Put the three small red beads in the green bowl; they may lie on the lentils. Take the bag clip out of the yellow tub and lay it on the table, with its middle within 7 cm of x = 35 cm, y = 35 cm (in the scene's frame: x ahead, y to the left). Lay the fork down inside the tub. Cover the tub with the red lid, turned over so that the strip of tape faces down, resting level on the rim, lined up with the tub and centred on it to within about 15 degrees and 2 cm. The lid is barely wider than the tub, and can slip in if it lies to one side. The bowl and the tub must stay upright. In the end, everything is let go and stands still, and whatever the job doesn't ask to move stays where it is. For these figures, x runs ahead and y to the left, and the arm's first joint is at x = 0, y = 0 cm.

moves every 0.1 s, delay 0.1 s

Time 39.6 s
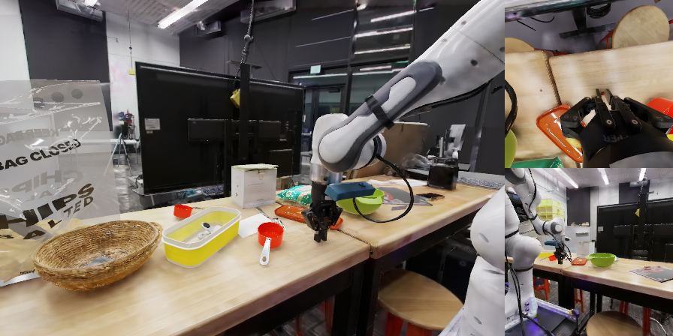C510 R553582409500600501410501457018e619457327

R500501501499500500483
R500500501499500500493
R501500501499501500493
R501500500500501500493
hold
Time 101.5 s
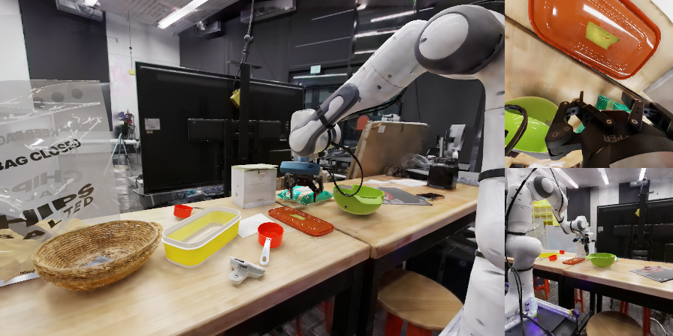C510 R554574471511598515410503544088e600463364

R470512500501492502500
R476510501502494502500
R482511502502496502500
R487510503502497502500
R490510503502498502500
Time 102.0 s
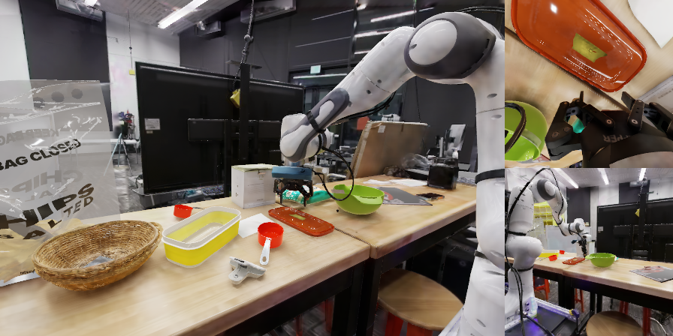C510 R545579470509599515406503535088e596464367

R491510504502499502500
R492507503502499502500
R493507503502499502500
R493508503502500502500
R494507503502500502500
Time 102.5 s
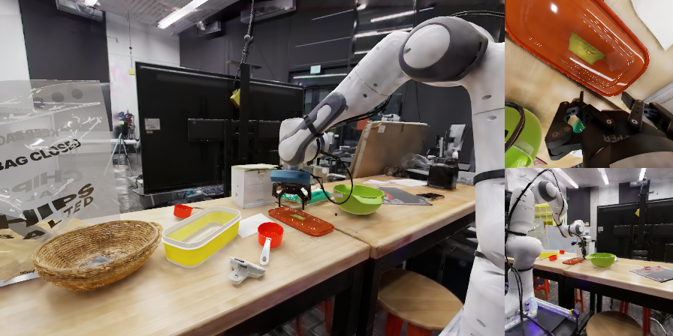C510 R544582470509599515406503534088e594465368

R494506503502500502500
R495503503502500502500
R495501503502500502500
R495500503503500502500
R495500503503500502500
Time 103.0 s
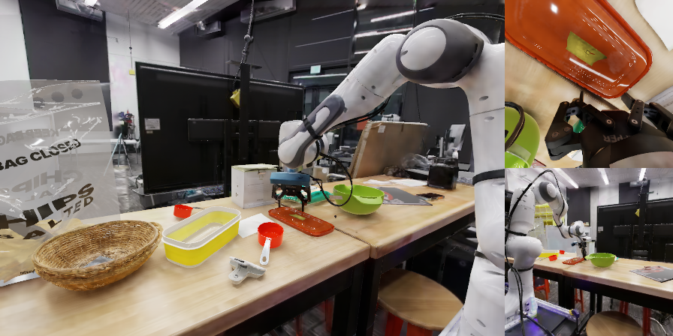C510 R543584470508599515406503534088e594466369

R496500502
R498501500
hold
R501501498
R502501498
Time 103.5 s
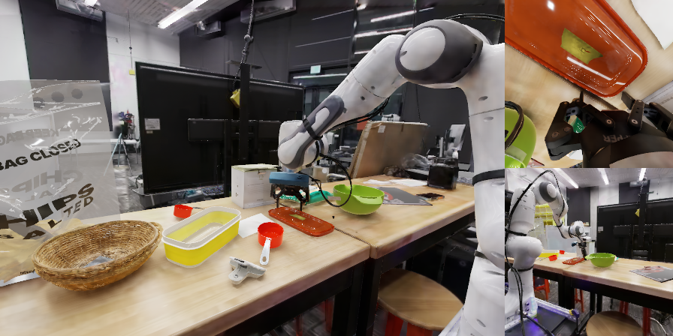C510 R542584471507598517406501533088e594466369

R502500498
R501499499
R501498499
R501498499
R501498499
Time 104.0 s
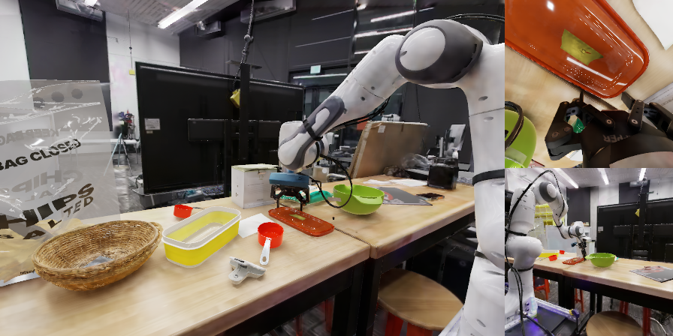C510 R542584471507598517406501534088e594466369

R501498499
R501498499
R501498499
R501498499
R501498499
hold
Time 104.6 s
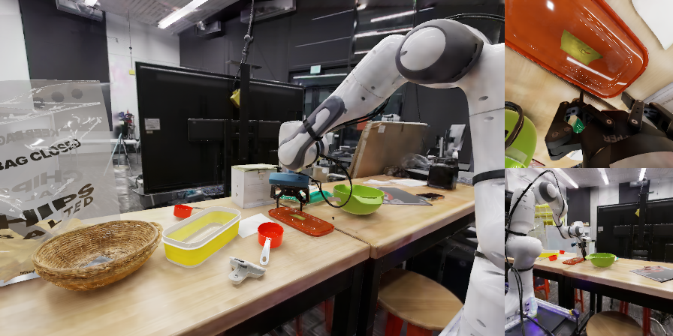C510 R542584471507598517406501534088e594466369

hold
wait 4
R499500497
R498500493499499500500
R500500489
R504500487500501500500
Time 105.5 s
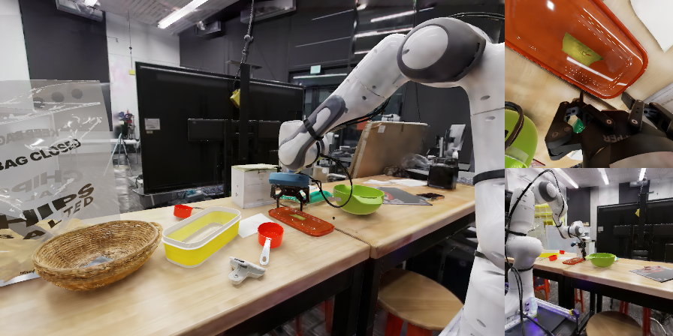C510 R542584470507598517406501534088e594465368

R508499484500503500500
R511499483500504500500
R514499480500504501500
R516499478500505501500
R518499475501505501500
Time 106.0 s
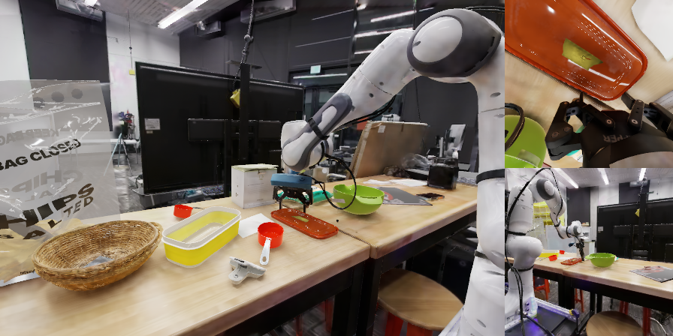C510 R545584464508598516407501537088e597464365

R518499473501506501500
R518499471501506501500
R517498471500506501500
R516498470500506501500
R514498470501506501500
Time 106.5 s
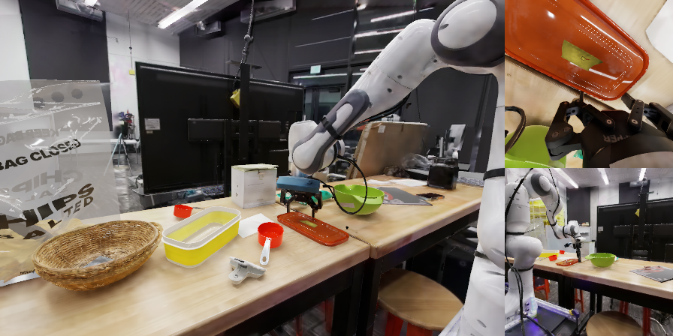C510 R551584454509598515410502544088e602460358

R512498469501505501500
R510498469501505501500
R508498468501505501500
R507497469501505501500
R506497468501505501500
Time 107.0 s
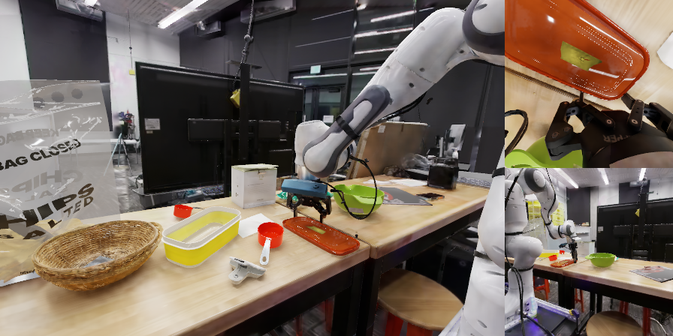C510 R555584442511598515414502550088e608458351

R506497470500505501500
R504497478500504501500
R504497481500503501500
R503497484
R503498486500502500500
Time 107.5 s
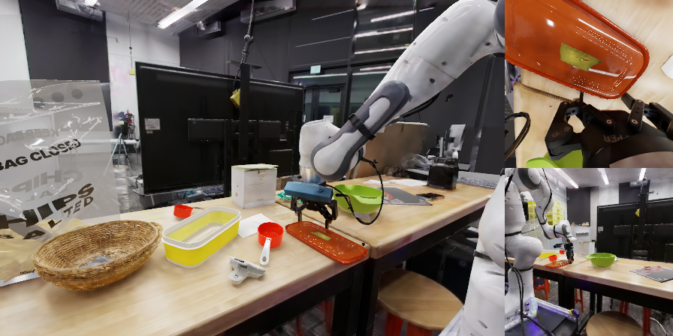C510 R556584432511598515416501554088e612457345

R502498487500502500500
R502498489
R501498490500502500500
R501497490
R501497490500502500500
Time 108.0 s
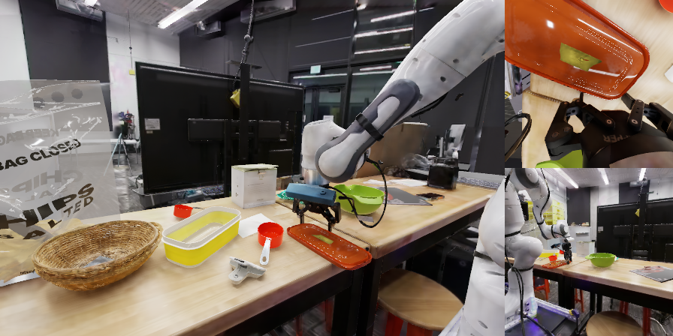C510 R557584428511598515417501556088e615457342

R501497493
R501497495
R500497498
R500498499
R499498500
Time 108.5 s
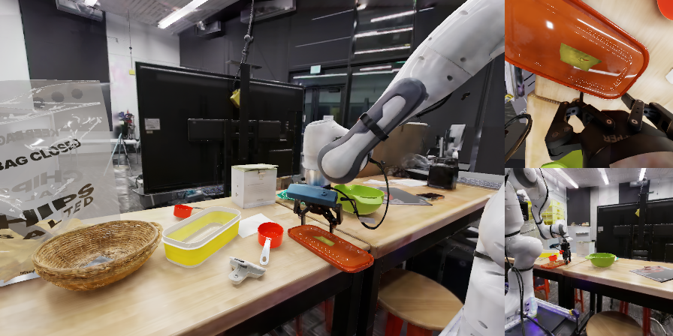C510 R557584426511598515418500557088e616457340

R499498500
R499498500
R499498500
R500498500
hold
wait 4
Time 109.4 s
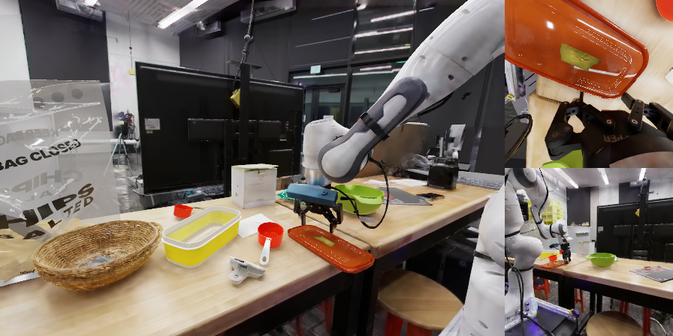C510 R557584425511598515418501557088e616457340

hold
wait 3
R500490502
R501479504
R497470500503496499500
R494465494505492498500
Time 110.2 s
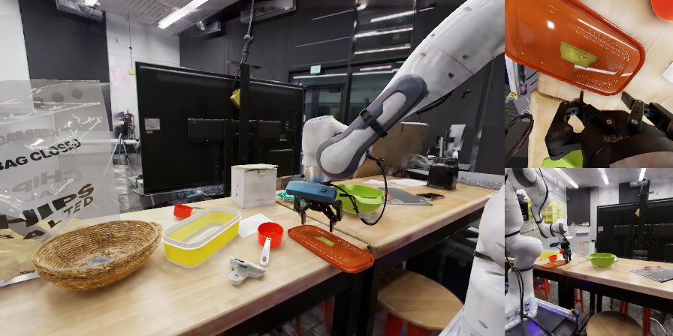C510 R557581426512598515418501558088e617457339

R488470485508485495494
R485475479510481493494
R484481475512479491492
R485486473512479490500
R487488473512479489493
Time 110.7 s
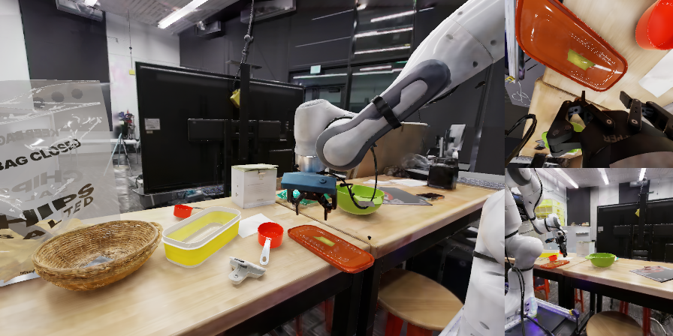C510 R550570421515595527409503542080e621457332

R488489474512480488500
R489488475512480487492
R489488475512480487500
R490489475512481486493
R492490475512481485500
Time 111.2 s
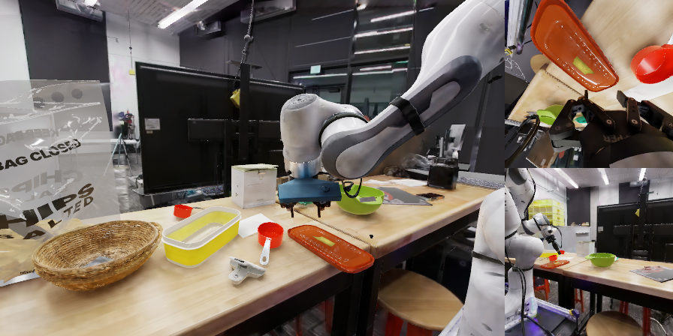C510 R543564411521586546403514518070e623458327

R493491476512481484494
R494491477511482484500
R495494477511482483494
R496496478510482482500
R497500477510483481493
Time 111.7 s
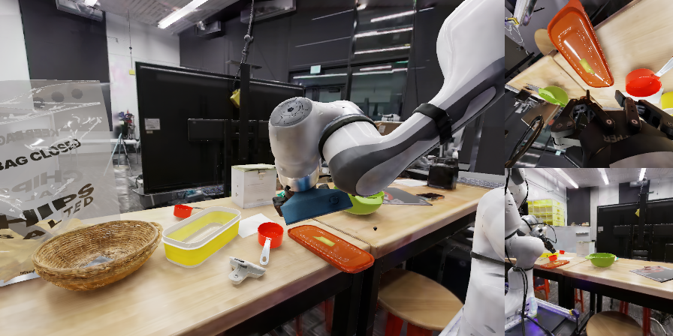C510 R539560402526573563406533501061e623458324

R498505477509483479500
R500510477508483478493
R501513478507484477500e480498502
R504514478507484476492
R506514478507485475500
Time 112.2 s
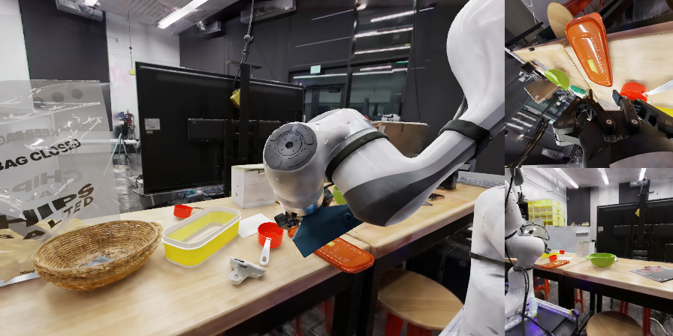C510 R538559392529557577417555491052e620458323

R508514478507486474493
R509515477506487473500
R511515477506488473500
R512515477506489472500
R513516477506490472500
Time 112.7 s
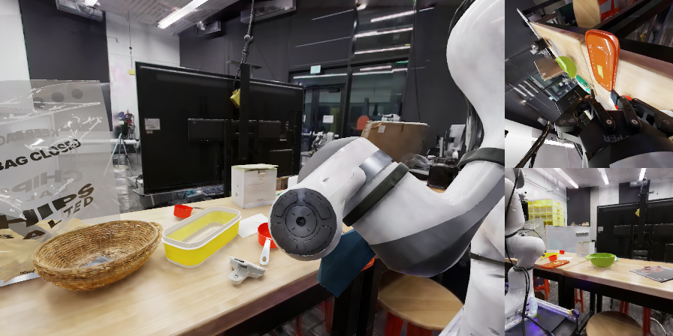C510 R542560382531538587437577489044e613458324

R513518476505491471500
R514524475505492471500
R514530475505493471500
R513536476504494472500
R512540478503496475500
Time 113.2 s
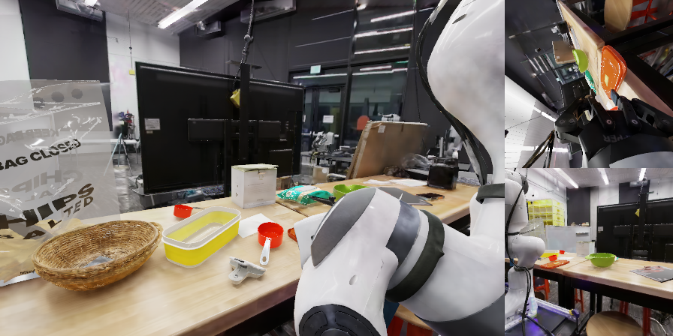C510 R549564373531517593466594494044e599459330

R510540481502498479500
R506533486501499485500
R505530488500500487500
R505526490500500489500
R505523492500501490500
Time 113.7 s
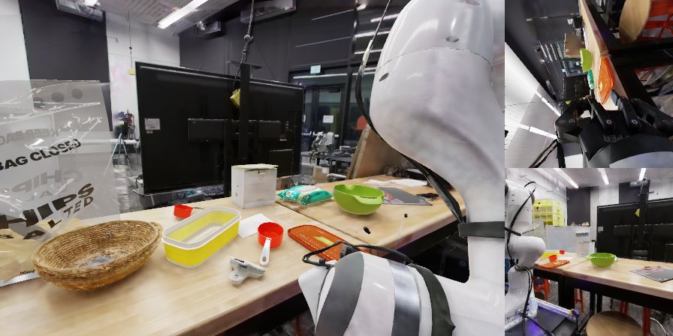C510 R552572367531506595486599498044e578466338

R505521493500501491500
R505520494500501491500
R505520495500501492500
R506519495500500492500
R506519495500500492500
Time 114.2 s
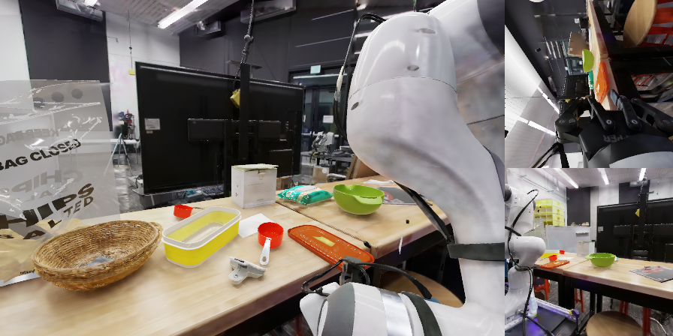C510 R554576364531501595494600500044e569471341

R505517496500501494500
R503515498499501495500
R502513499499501496500
R502511500499501497500
R502510501
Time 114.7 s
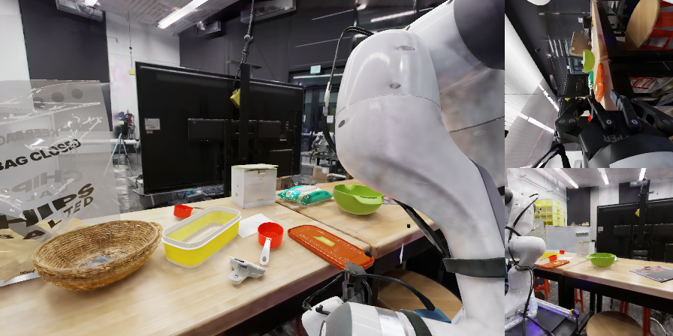C510 R554578363530499595499600502044e565475341

R502510501
R502509501
R501507500
R501505500
R500503500
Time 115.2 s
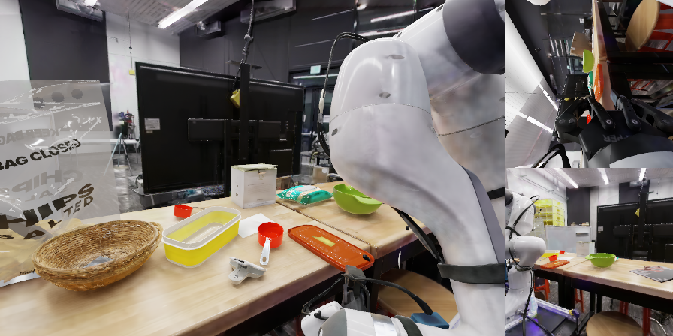C510 R555580363531498595501600501044e563477342

hold
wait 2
R503500508
R505500515
R507499520
R507498518
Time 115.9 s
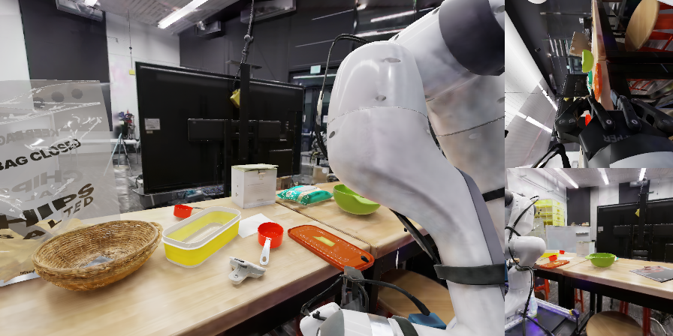C510 R555581364531499595501600501044e562477342

R508497518
R507495516
R507495516
R507494516
R507495515
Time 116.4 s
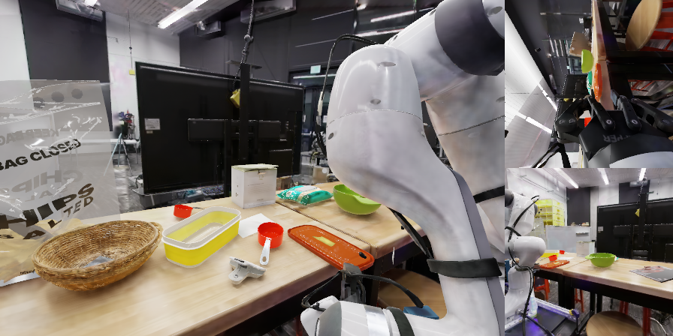C510 R556582368531498595501600501044e563476344

R507495516
R507495516
R506495513
R505495510
R504495508
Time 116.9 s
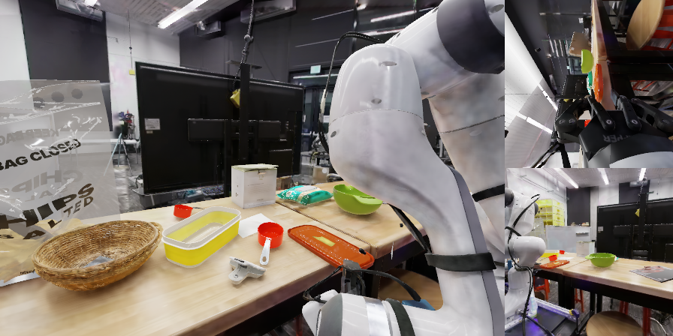C510 R557581371531498595500600502044e565475344

R504495507
R504495507498500499460
R503495506499500499460
R501495504499500499460
R500497501499499500469
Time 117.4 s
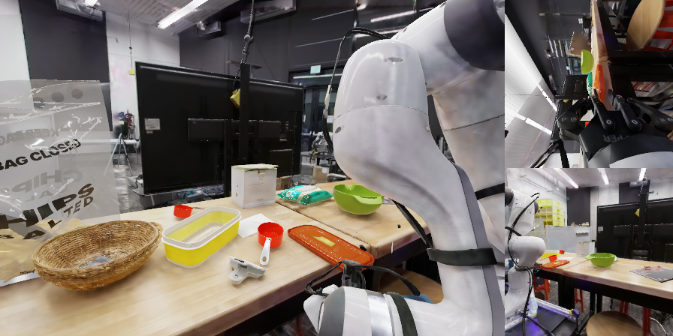C510 R558581373532499595500600501026e566474344

R500499499499499500479
R499500498500499500487
R499500498500500500488
R499501499500500500488
hold
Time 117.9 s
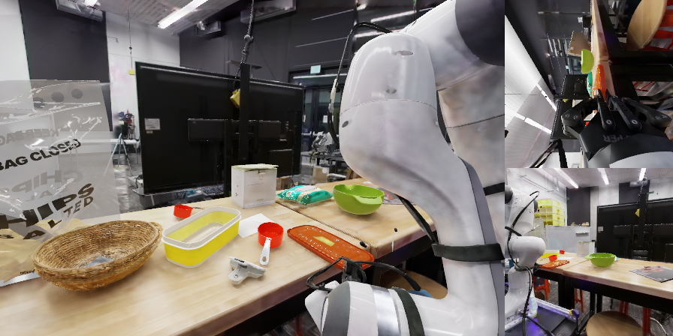C510 R558580373531500595500600500012e569472343

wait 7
R500487499
R500474499
R499453500500500497490
R500435502500500495490
R501423504499499491490
R502419505498497488490
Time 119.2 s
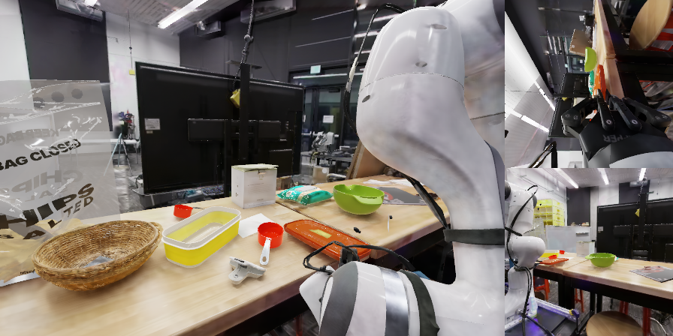C510 R555571373530500595505600498012e579467340

R501428506496496485490
R501437508495495482490
R500447508494494480490
R499456507493494478490
R497462507493495478490
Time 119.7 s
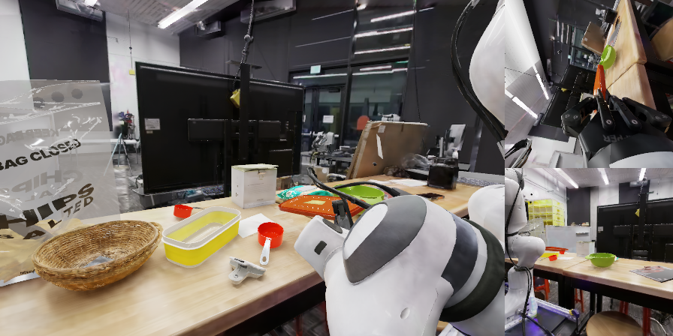C510 R552548375524499597530595494012e610458324

R494465507493494477490
R491467507493494477490
R489468507493493477490
R487470506494493476490
R486472506494492476490
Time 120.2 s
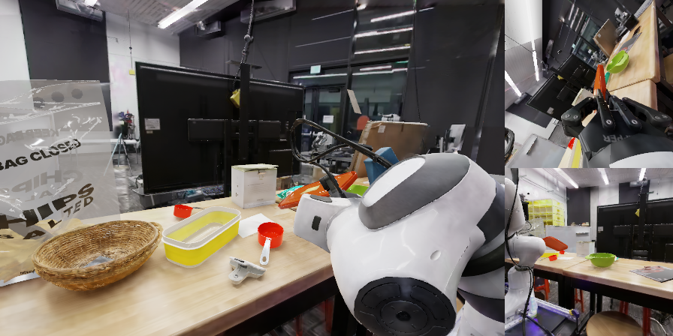C510 R548536377518500598559580489012e627460319

R486475505495492476490
R485477504495492476490
R484480503495492476490
R483482503495492476490
R481485502496492476490
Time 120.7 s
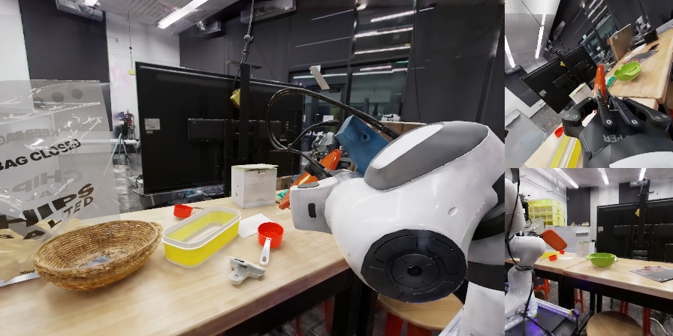C510 R542528378510500599582556492012e635461319

R480487501496493476490
R478490500496493476490
R476492499496493475490
R474494498497493475490
R473496498497493475490
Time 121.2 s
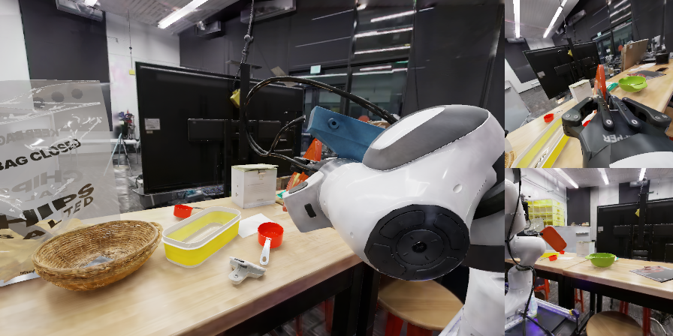C510 R536524379502500600597525498012e637461321

R471499497498493476490
R470501496498493475490
R468503496498493475490
R466504495498493475490
R465506495499493475490
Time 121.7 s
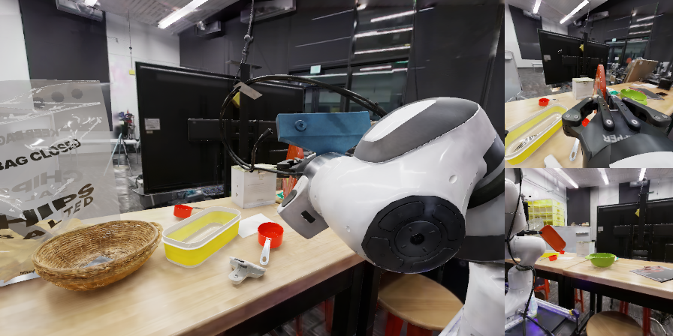C510 R528522379494501600599492506012e634460322

R464507494499493475490
R463510494500493475490
R462512494500493475490
R461514494501494475490
R461516494501494475490
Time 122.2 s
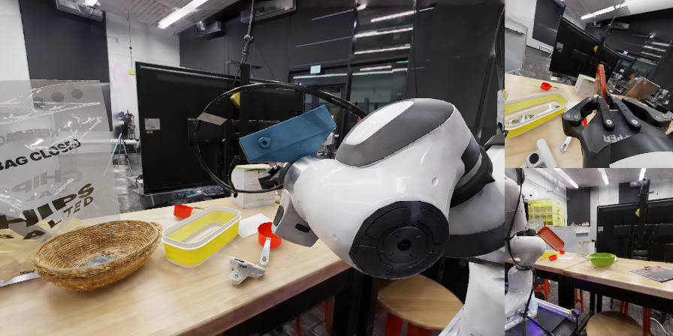C510 R517524377486501599590459514012e627459324

R459519493501494475490
R458522494501494475490
R457524494502494475490
R457526494503494475490
R456528493503494475490
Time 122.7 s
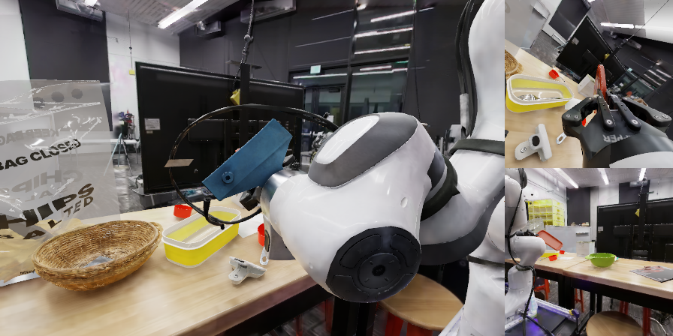C510 R505529374478502597571431518012e615457327

R455529493504494475490
R455530492504494475490
R455530491505494476490
R457529491505494477490
R461526491505495480490
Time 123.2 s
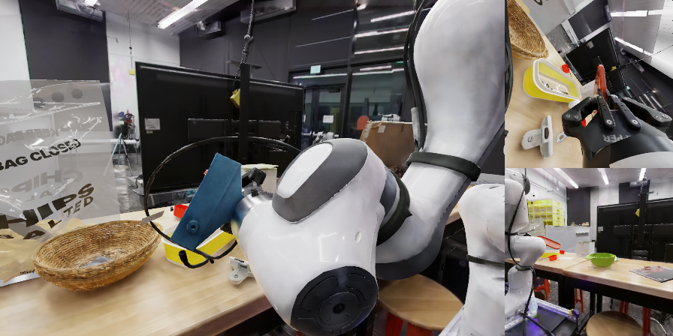C510 R492538372470504595543411517012e601458331

R467522492504497483490
R477514495503498489490
R481510496503499491490
R483508496503499492490
R485507496503499493490
